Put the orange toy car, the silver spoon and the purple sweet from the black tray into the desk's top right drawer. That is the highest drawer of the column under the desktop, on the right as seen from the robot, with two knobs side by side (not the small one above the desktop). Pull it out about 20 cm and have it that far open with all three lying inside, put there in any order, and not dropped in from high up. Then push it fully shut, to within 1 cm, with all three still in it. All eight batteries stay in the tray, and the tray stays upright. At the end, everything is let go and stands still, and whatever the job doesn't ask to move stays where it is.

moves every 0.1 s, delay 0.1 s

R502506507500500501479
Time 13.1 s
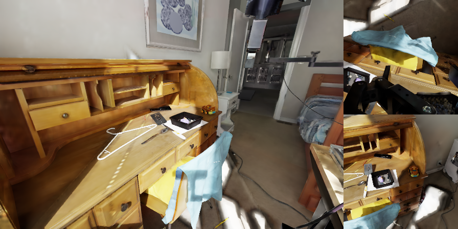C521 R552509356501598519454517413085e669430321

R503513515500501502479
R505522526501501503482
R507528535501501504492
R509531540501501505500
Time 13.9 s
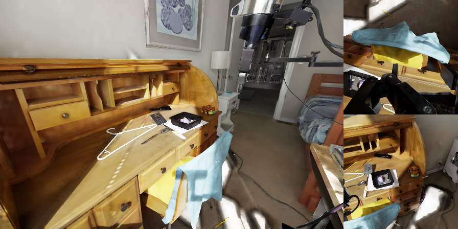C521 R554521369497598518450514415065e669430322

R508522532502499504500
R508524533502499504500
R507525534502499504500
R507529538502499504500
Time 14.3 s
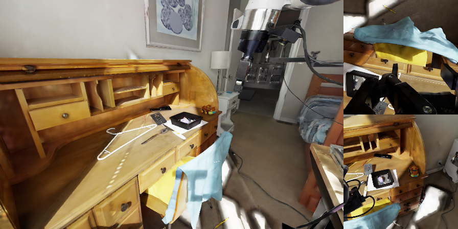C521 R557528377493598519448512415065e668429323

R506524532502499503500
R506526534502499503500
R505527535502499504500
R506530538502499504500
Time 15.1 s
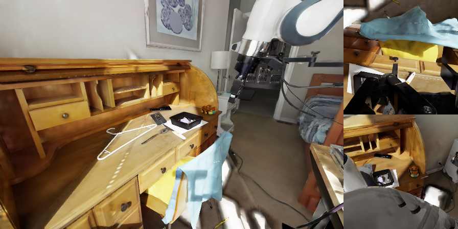C521 R561543395486597521445510417065e663429330

R505525533502499503500
R505527533502499503500
R504528535502499504500
R506530538502499504500
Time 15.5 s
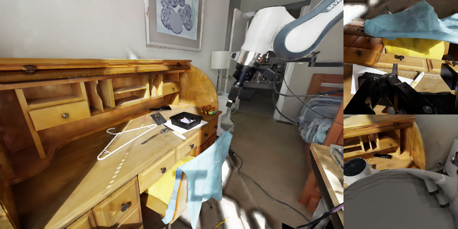C521 R563551404482596522443508418065e658430335

R505526533502499503500
R505527534502499503500
R504528535502499504500
R505530539502499504500
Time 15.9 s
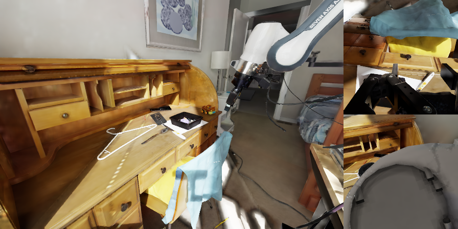C521 R565559413479595523442507419065e653431342

R504526533501499503500
R503527534501499504500
R501527537501500504500
R501530541501500505500
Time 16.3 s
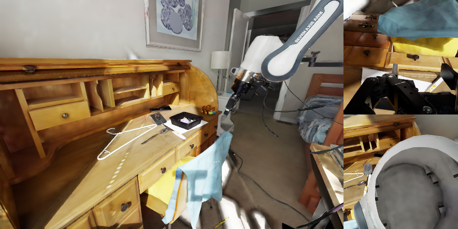C521 R568566422476594524441505419065e648433349

R499525535501500504500
R498527536501500504500
R498528537501500505500
R498531541502500505500
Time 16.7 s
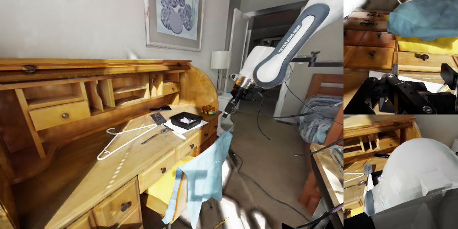C521 R570573430473593524440504420065e644436357

R498526535501500504500
R499528537501500505500
R498529538501500505500
R499531542502500506500
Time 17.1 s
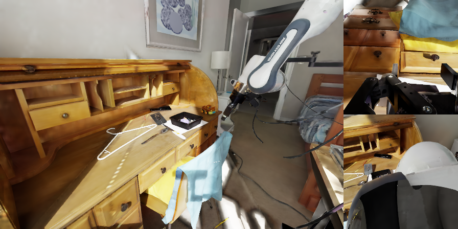C521 R572582440470592525439502421065e643442369

R498526536502500505500
R497528537502500505500
R497529538502500506500
R497530542502500506500
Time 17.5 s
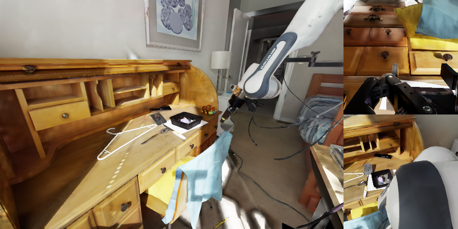C521 R574589449467591526437500422065e644449380

R498525536502499505500
R499527538502499505500
R498528538502499505500
R497528539503499506500
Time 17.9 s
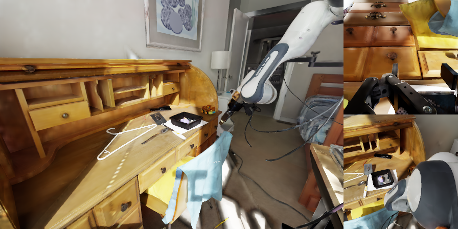C521 R576596457465590527436498423065e646456388

R497524534503499505500
R497521531503499505500
R496518527503499504500
R495514525503499504500
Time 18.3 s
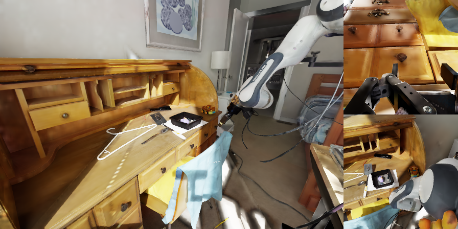C521 R578604465462588527436496424065e650465397

R495512522503499503500
R495510519502498503500
R495507516502498503500
R496506515502498502500
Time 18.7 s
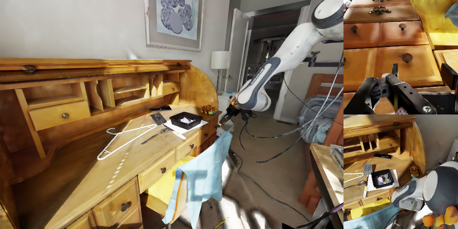C521 R578608470460587528435495424065e651470400

R497506515502498502500
R497507514502498502500
R497507514502498502500
R497505511502498502500
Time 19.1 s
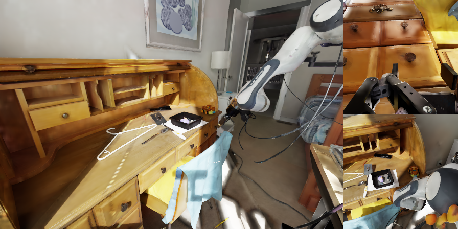C521 R578609472459587528435494424065e652473402

R496504509502498501500
R496502508502498501500
R495500507502498501500
R496500506502498501500
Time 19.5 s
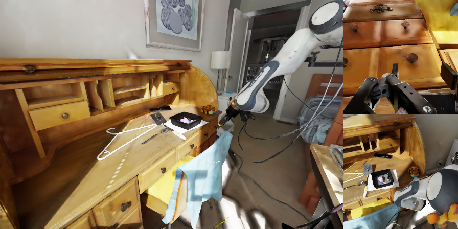C521 R578610473458586528435493424065e653474403

R496500506502498501500
R497501505
R499501504
R499501503
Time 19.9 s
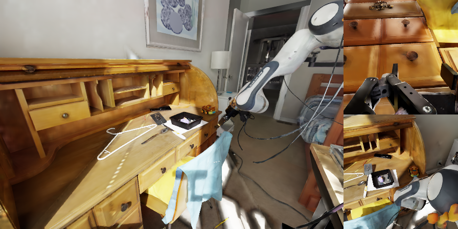C521 R577610474458586529436494423065e654475403

hold
hold
hold
hold
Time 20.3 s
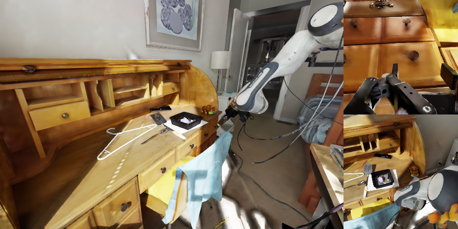C521 R577611475457586529436494423065e654477404

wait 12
R496507502
R491514505
R483526509501500501500
R476536514
R473542518501500502500
R471546521
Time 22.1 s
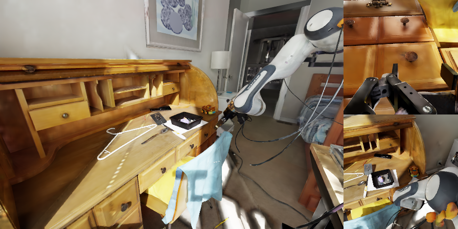C521 R574614475456585529437493423065e652479405

R470548524502500503500
R477538522
R478537522
R478535523
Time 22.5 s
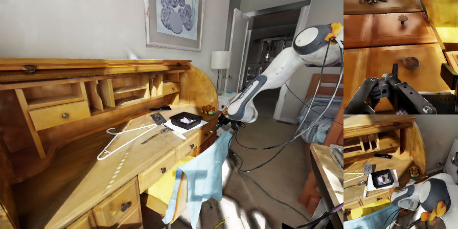C521 R567626479454584529437492423065e647494408

R479531521
R481528518
R487521513500499499460
R492514510500499498460
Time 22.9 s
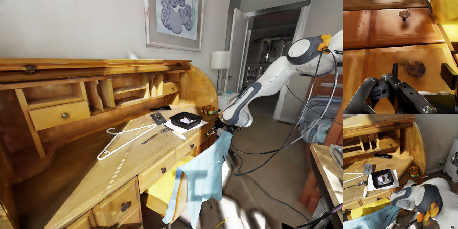C521 R562633483453583530436492423063e644503409

R496509507500499498460
R498506505500499498460
R498506504499499498460
R498506503499499498466
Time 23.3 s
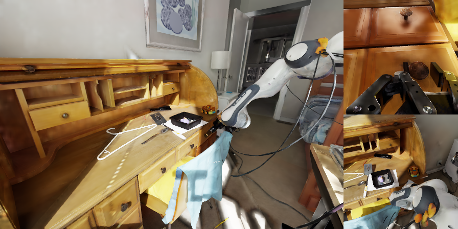C521 R561634484453583531436493423033e643505409

R497506502499499498469
R497506502499499498469
R497506502499499498469
R497506502
R497506502
R497506502
R497506502
R501506498
R506506494498499498490
R517506485497499496490
R528506476496499495490
R540506466495499494490
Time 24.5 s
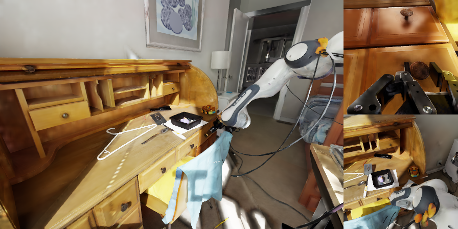C521 R561634485453583531436493423032e643505409

R550506458494499493490
R553505455494499493490
R557505452493499492490
R559505450493499492490
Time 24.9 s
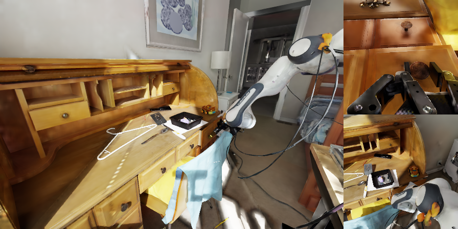C521 R568634479456585530436493423032e646500409

R557505452493499492490
R558505451493499492490
R559505450492499492490
R557504452493499493490
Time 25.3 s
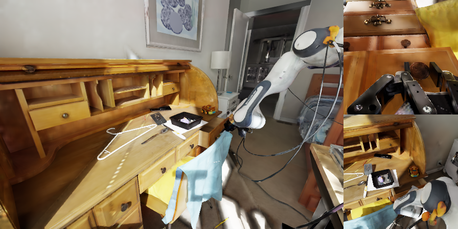C521 R579634470459587526437494423032e650493409

R558504451493500493490
R557504452493500493490
R554504454493500493490
R545504462494500494490
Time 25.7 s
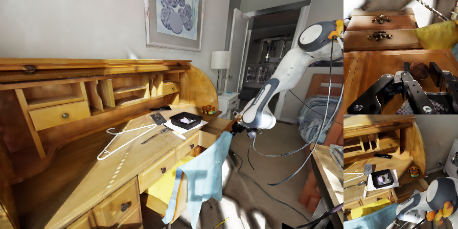C521 R589634461463590523437494422032e654488408

R540504465494500495490
R536503469495500495490
R533503471495501496490
R531503473495501496490
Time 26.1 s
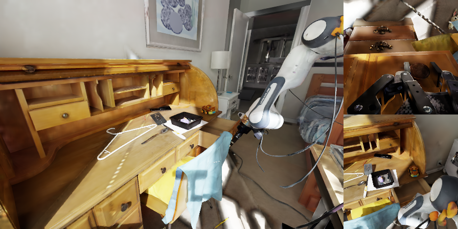C521 R596634456465591521437494422032e656484407

R529503475496501496490
R526503477496501497490
R525503478496501497490
R524503479496501497490
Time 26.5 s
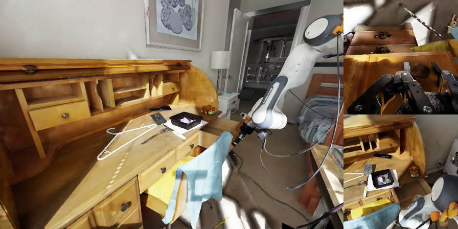C521 R600634453467592520437494422032e657483407

R524503478496500497490
R524503479496500497490
R522503481497500497525
R520503482497501498525
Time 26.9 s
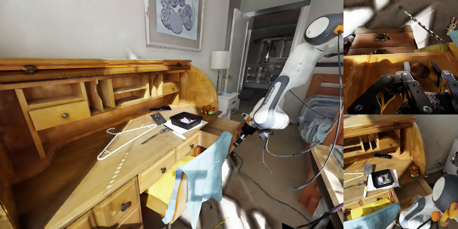C521 R602634451467593519437494422032e658482407

R518503484497501498525
R513501488498500499517
R507497492499500499509
R505496494
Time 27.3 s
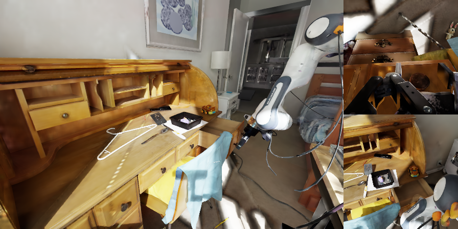C521 R605636448469594517437493423056e659482407

R504496495
R504496497
R503496498
R502496500
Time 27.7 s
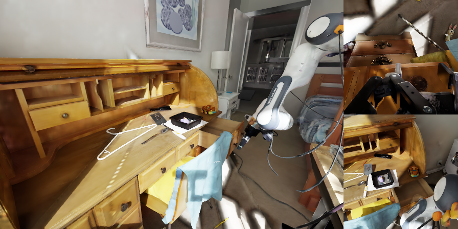C521 R606636447469594516437493423057e659481407

R501498500
hold
hold
hold
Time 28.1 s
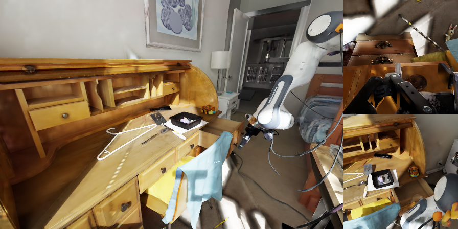C521 R607635447470594517437493423057e659479406

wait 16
R500491501
R501481501
R502459501
R502437500
R499419496
R497410490
R500430486496501498500
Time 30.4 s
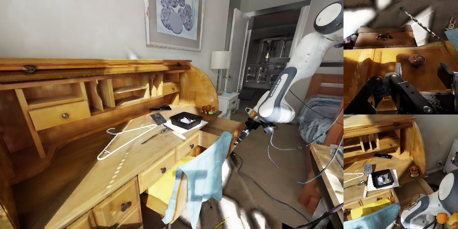C521 R605622450467593519437494422057e661471402

R497432483496502498500
R493433481496503498500
R479431481494507499500
R470429481493510498500
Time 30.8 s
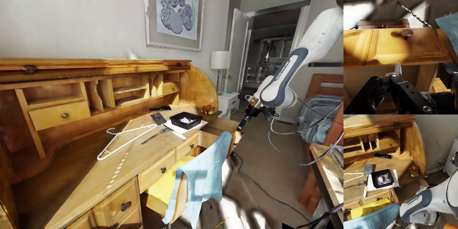C521 R600603450467592519437493423057e663456391

R466442481492513498472
R463455480491515498472
R463467481491517499475
R473479484492513499484
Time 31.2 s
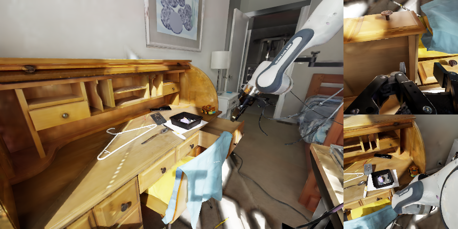C521 R589587447467593517430488430040e660446381

R471486488492514500493
R469490491491516500500
R464492492491518500500
R457493491490519501500
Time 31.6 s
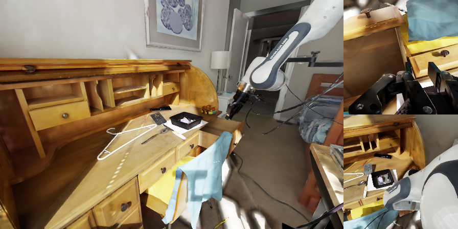C521 R579583444468593516422483440028e654444377

R452494490490520501500
R454496491490519501500
R453498492490519501500
R452500493489520502500
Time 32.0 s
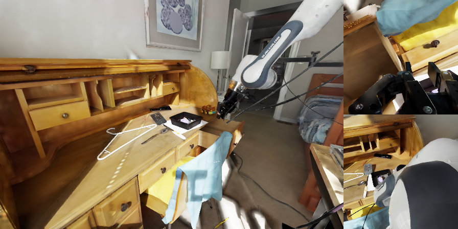C521 R567581442469594515414479453028e647445375

R453501493489519502500
R452502493489519502500
R451502493489520502500
R452501493489519501500
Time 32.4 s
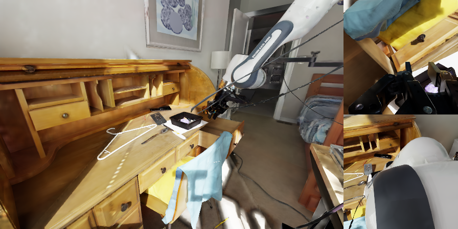C521 R552581440468594513408473471028e638448375

R450501493489519502500
R449500493489520502500
R451501493489519502500
R450501493489519501500
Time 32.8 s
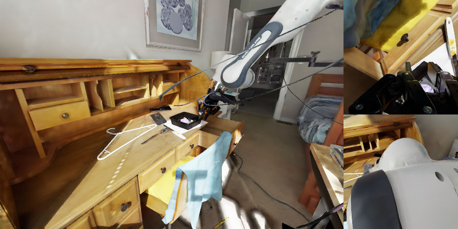C521 R539580438468594512405469489028e631451374

R449501492489520501500
R450501493489519502500
R448501492489520502500
R447501492489520502500
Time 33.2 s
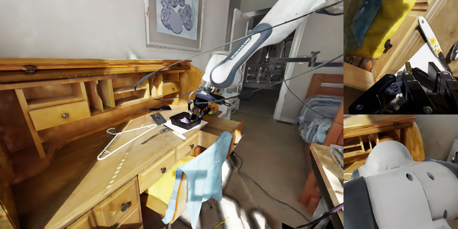C521 R527580437468594511406467505028e624455374

R449501493489519502500
R448501492489519502500
R447501492489520502500
R448501493489519502500
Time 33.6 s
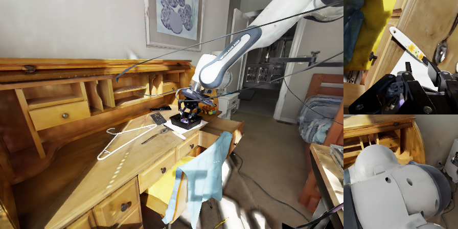C521 R512580435466594509410465526028e616461372

R447501492489519502500
R449501493489518502500
R454501493490517501500
R464501495491513501500
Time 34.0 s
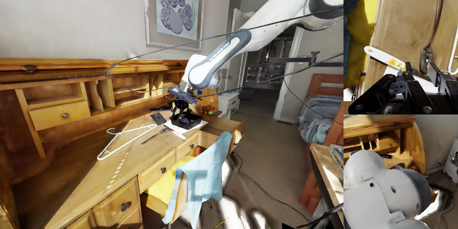C521 R500580433465593508415465540028e610467371

R469500495492511501500
R473500495493510501500
R476499495493510500500
R478499494493509500500
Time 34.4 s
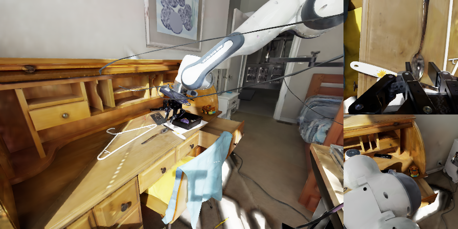C521 R491580433465593508421466551028e605473371

R480499493493508500500
R483499493494506500500
R485499493494506500500
R485499493494506500500
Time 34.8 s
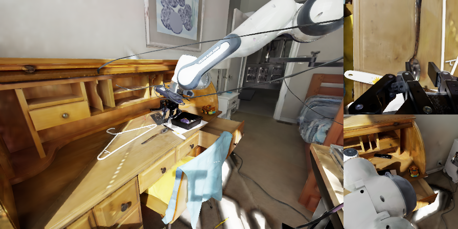C521 R487580433465593508423467555028e603476370

R485499493494506500500
R487499493495506500500
R489499493495505500500
R492499493495504500500
